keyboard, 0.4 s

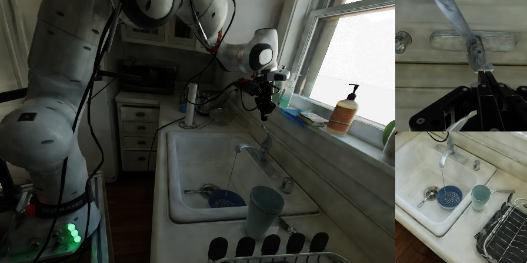R 327 241 730, 29 96 5, -20 1 98, 4. Camera 490, 5 42 90, 99 -12 0

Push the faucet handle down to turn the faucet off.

> d13 w5 i1 e1 z13
